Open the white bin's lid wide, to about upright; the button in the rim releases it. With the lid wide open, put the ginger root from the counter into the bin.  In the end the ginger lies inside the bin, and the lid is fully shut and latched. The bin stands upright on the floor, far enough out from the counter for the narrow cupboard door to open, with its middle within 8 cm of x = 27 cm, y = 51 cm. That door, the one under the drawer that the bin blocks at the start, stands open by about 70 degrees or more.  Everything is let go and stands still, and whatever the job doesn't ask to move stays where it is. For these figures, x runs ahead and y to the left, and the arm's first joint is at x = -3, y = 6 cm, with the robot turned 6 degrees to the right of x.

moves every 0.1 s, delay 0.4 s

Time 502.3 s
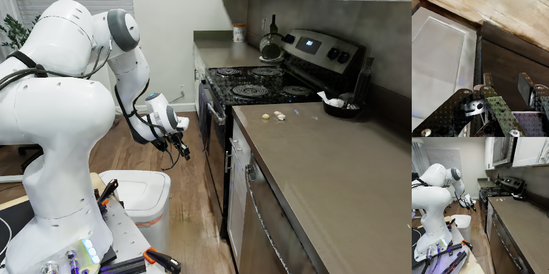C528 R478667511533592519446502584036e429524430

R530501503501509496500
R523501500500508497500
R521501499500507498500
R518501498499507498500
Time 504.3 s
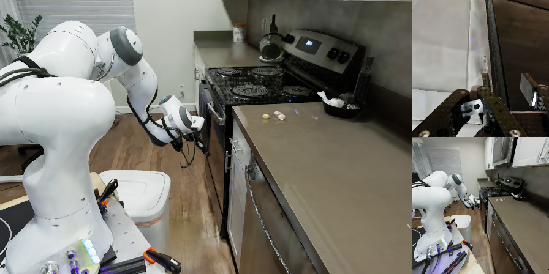C528 R502666519548585520463499593041e431536432

hold
hold
hold
R512506505
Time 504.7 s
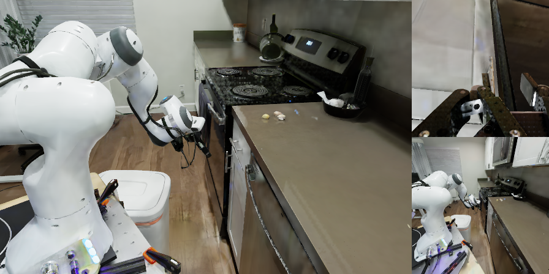C528 R503667517549585518465501594041e431537432

R524513509
R534521514
R539528517
R540532520
R539534522501497501500
R536532523501497501500
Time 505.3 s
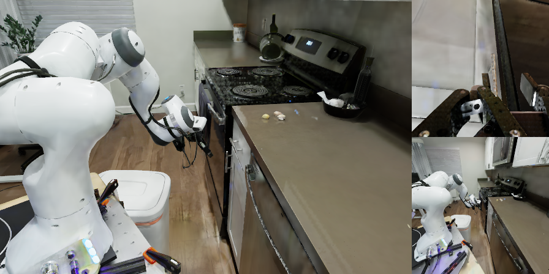C528 R506667518549585517467501594041e433538432

R533531523501496501500
R525526521501496500500
R517521518501496500500
R507516515501496500460
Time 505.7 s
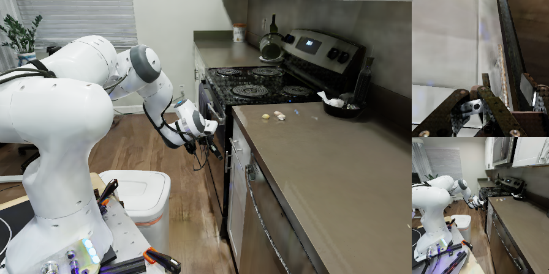C528 R519673520549586516468501595041e444549430

R500511512501496501460
R497507509501497501461
R497505507500497501472
R497504504500497501481
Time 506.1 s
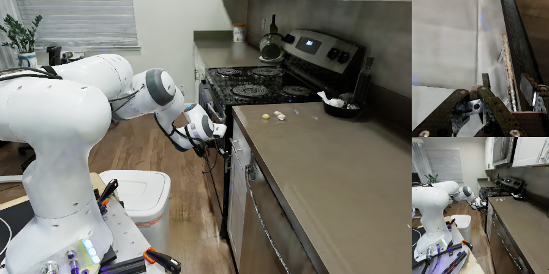C528 R528679524549586516468501595039e452562426

R497504504500497501489
R497504504501497500489
R497504504501497500489
R497504504
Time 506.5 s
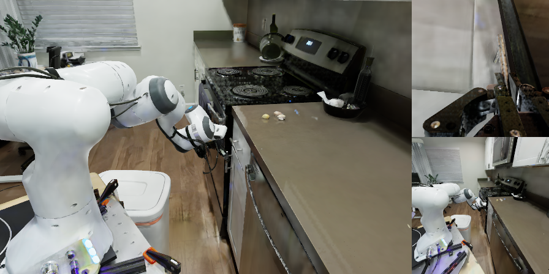C528 R528681525549586516467501595010e454566424

R497504504
R497504504
R497504504
R485504500500493502490
R473504496500489503490
R460504491499484505490
R447504486498482506490
R438504480497480507490
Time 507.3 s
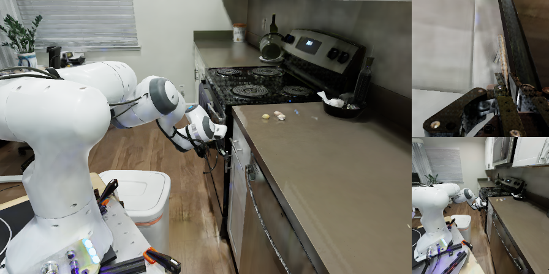C528 R528681525549586516467501594011e454566424

R432504475496480507490
R429504470496479508490
R429504466495480508490
R430504461495480508490
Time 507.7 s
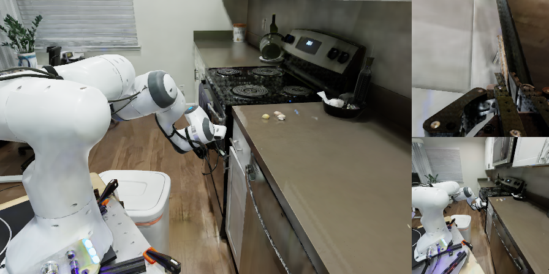C528 R524681525545587521457500590011e453560426

R431504458494480508490
R434503454494479508490
R436503450493478508490
R440503447493477509490
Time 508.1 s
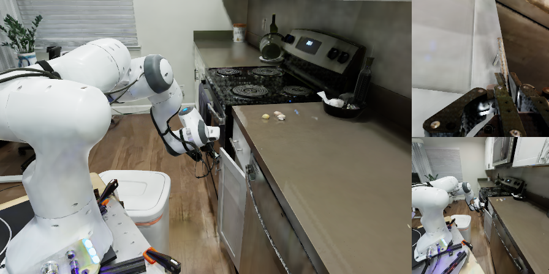C528 R512681520537589526442501582011e451549429

R443503445493477509490
R447503442493477508490
R451503440492477507490
R455503438492477507490
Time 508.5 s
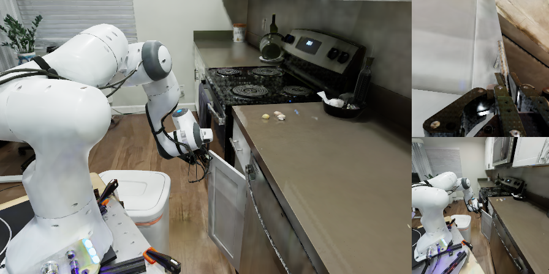C528 R499681512529592527428502569011e450539429

R458503435492477506490
R462502433492477506490
R465502432492477505490
R469502430492478505490
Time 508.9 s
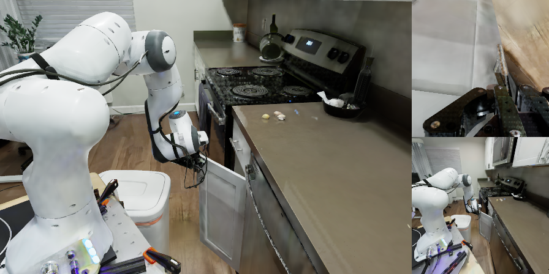C528 R489681501519594527415502553011e454532427

R473502429492478504490
R478502428493478504490
R481502427493478503490
R486502426494478503490
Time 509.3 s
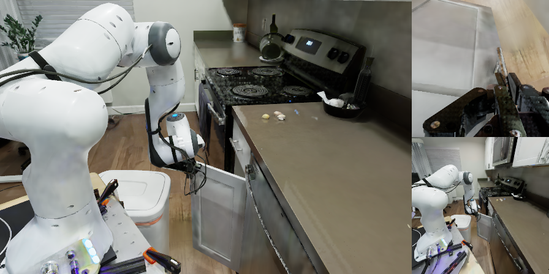C528 R481681487510597524405502531011e458526425

R489501426495478502490
R493501431495480501490
R496501437496483501490
R498501451496489501534
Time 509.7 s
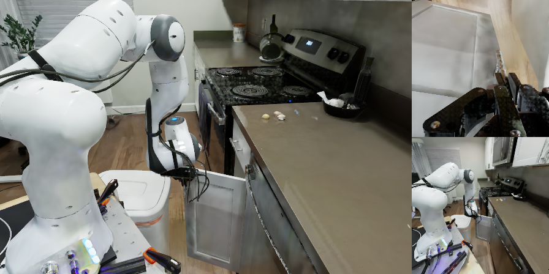C528 R476681475504598521401501512011e461522423

R499501464497493500534
R499501474497497500533
R495498484499497501525
R491496490500497501516
